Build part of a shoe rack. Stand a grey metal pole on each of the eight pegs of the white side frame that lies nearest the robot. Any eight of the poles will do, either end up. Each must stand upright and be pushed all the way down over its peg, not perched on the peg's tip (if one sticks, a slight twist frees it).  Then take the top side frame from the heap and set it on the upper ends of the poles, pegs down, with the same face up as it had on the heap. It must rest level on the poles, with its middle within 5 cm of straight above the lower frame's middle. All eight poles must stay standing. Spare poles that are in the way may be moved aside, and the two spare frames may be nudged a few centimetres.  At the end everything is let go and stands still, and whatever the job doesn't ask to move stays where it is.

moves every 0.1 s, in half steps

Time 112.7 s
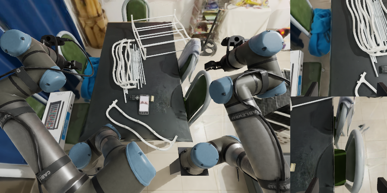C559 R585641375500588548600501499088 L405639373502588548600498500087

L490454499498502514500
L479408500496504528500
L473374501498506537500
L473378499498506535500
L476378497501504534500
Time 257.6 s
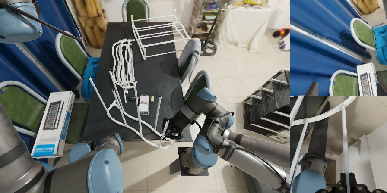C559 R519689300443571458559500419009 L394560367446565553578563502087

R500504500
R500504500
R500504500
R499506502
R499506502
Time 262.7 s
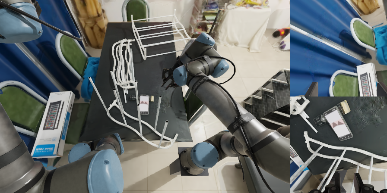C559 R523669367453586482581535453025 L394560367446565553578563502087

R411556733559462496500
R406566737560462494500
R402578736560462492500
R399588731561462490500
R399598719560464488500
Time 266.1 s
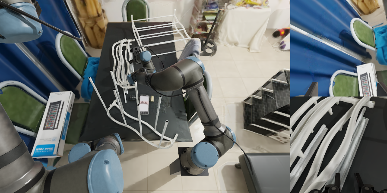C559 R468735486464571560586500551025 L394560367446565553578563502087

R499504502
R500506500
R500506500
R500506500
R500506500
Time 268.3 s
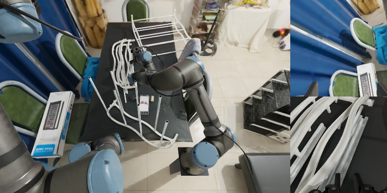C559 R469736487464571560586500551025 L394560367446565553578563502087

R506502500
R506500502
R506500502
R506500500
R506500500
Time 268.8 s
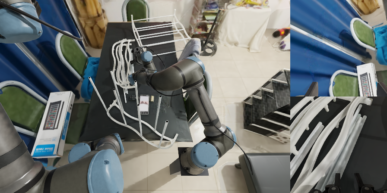C559 R470737487464571560586500551025 L394560367446565553578563502087

R506498500
R506496502
R504498501
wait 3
R500508500
R500518500
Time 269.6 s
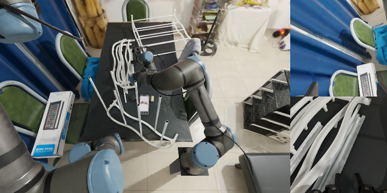C559 R471737487464571560586500551025 L394560367446565553578563502087

R502518501
R502514499
R510504501
R518504501
R524504503
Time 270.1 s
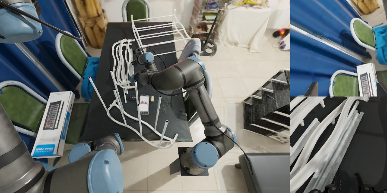C559 R473739487464571560586500551025 L394560367446565553578563502087

R522500502
R518498503
R516498502
R516498502
R514498502
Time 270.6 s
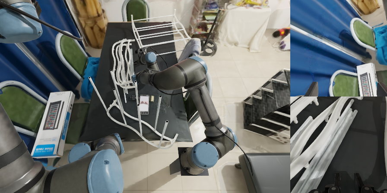C559 R477739487464571560586500551025 L394560367446565553578563502087

R508490500
R502482501
R499480498502516501500
R497486497502532501500
R495488495502544501500
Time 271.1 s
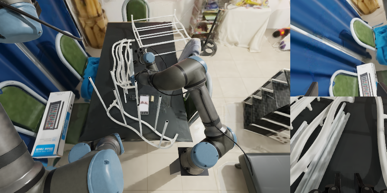C559 R478737487472571565592500540025 L394560367446565553578563502087

R495488495500544500500
R498490493500544500500
R496490493500544500500
R497492497500528500500
R496494499500512500500
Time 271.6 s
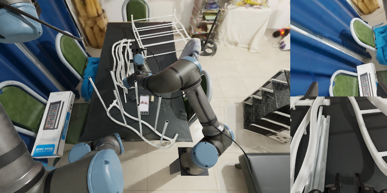C559 R477735486492571570599500511025 L394560367446565553578563502087

hold
hold
hold
R498498499499496502500
R496498501499494502500
R494498500500492500500
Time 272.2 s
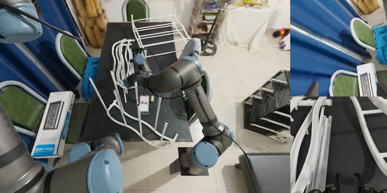C559 R477735486490571570599501513025 L394560367446565553578563502087

R494500498500492500500
R494502498500492500500
R494502498500492500500
R494502498500492500500
R494502498500492500500
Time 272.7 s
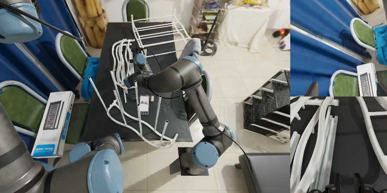C559 R475734486485571569598500520025 L394560367446565553578563502087

R496504499500492500500
R496504499501492498500
R496504499500492500500
R494506498500492500500
R496506499500492500500
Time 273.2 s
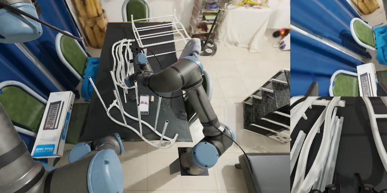C559 R474734486481570569596501526025 L394560367446565553578563502087

R496508499498492499500
R496508499498492499500
R494508498498492499500
R494508498501492498500
R494508498500492500500
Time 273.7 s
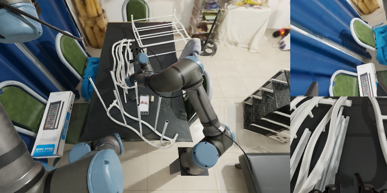C559 R473734486477570567595500532025 L394560367446565553578563502087

R496508499500492500500
R497506497498492499500
R496506499499492498500
R494506498500492500500
R494504500500492500500
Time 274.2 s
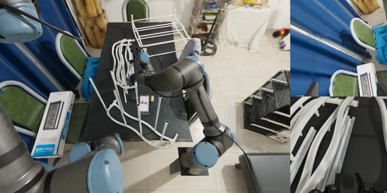C559 R471734485472570566592500538025 L394560367446565553578563502087

R494508498500492500500
R497508497499492498500
R497508497500492500500
R496506499500492500500
R494506498500492500500
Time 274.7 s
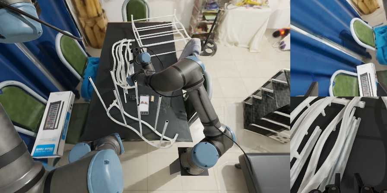C559 R470734485468570564590500544025 L394560367446565553578563502087

R494508498498492499500
R494508498498492499500
R496508499498492499500
R496508499501492498500
R496508499500492500500
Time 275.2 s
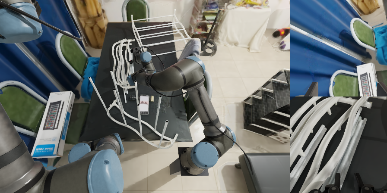C559 R469734485465570562587500549025 L394560367446565553578563502087

R496508499
R498510499
R500512500
R500512500
R501512498
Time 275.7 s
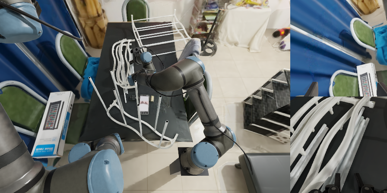C559 R468735485463570561586500551025 L394560367446565553578563502087

R501512498
R501514498
R501514498
R500514500
R500512500
